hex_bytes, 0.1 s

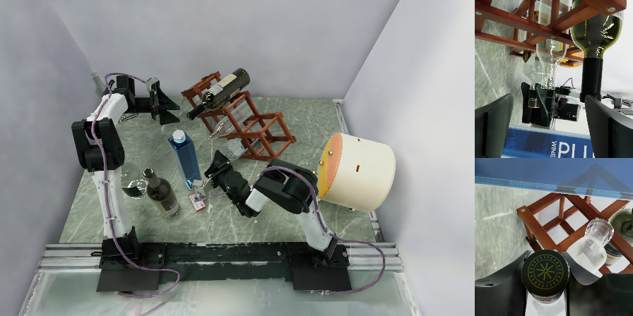R -50 772 472, -60 12 79, -10 -99 8, 27. L -206 679 608, 96 17 21, 18 -98 -8, 74. Camera 854, 3 85 52, 100 -4 0

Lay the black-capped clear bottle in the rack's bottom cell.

7C77EA7F58208167DFFFF800800800800800800258
